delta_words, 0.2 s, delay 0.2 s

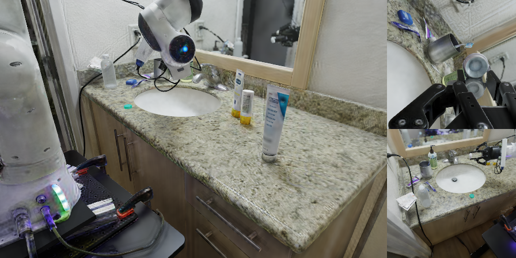R -100 178 989, -21 20 96, 47 -84 28, 34. Camera 375, 0 45 89, 100 0 0

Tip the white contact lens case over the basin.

R right 7 down 7 away 3 tipaway 22 tipleft 5 close 33
